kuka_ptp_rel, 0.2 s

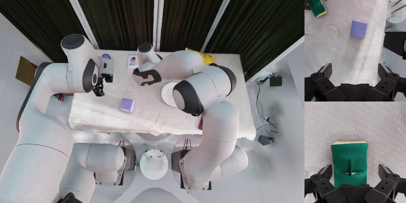R joints 17 35 13 -111 -13 144 56, 528 65 29, -1 -1 -100, -88 -47 2, 85. L joints 1 -42 1 -153 0 112 45, 332 257 317, 2 -2 -100, -100 -3 -2, 85. Camera -1 10 1060, 33 1 -94, 5 -100 1

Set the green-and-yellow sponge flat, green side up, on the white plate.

; hold
